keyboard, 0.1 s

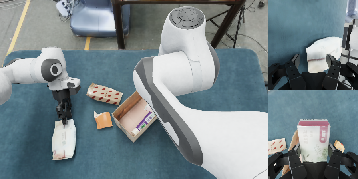R 116 610 304, 4 100 8, 89 0 -45, 57. L -322 850 215, 8 67 -74, 6 -74 -67, 60. Camera 888, -1 92 39, 100 1 0

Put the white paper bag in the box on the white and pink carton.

R> a17 f6 s7 i3 e2 L> s4 x1
